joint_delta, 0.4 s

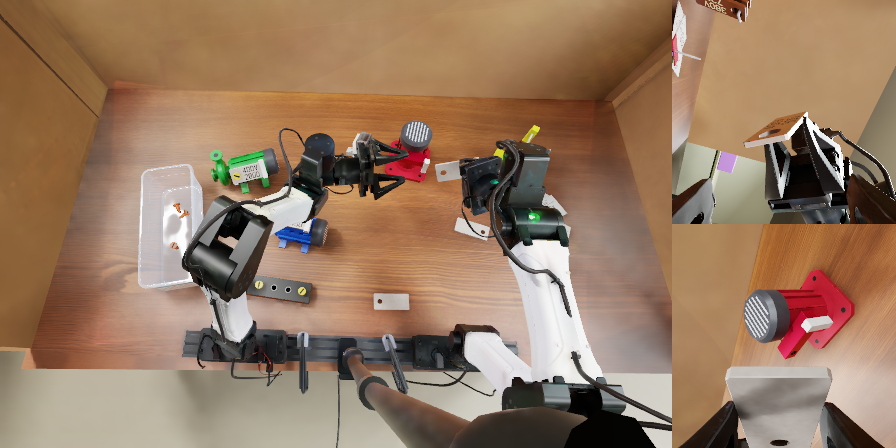R joints 0 66 60 -35 -9 71, 344 -224 265, 75 15 -65, -59 -29 -75, 40. L joints -28 108 59 46 55 -107, 360 -95 245, 13 -99 -2, 35 3 94, 63. Camera -37 23 930, 36 2 -93, 4 -100 -1

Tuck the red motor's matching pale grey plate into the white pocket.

R449474352725313561490 L500500500500500500501
